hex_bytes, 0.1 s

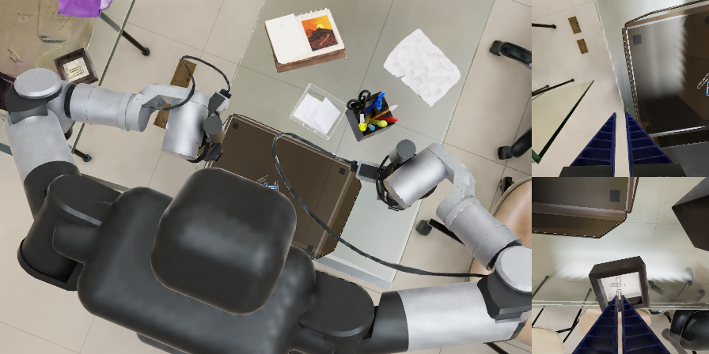R 293 1344 88, 0 100 1, 28 -1 96, 7. L -159 1332 171, 0 100 0, 83 0 -55, 15. Camera 1408, -1 100 8, 100 1 0

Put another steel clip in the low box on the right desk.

80A7FE801800800800F4A7F994D80B8027FE77ADB2
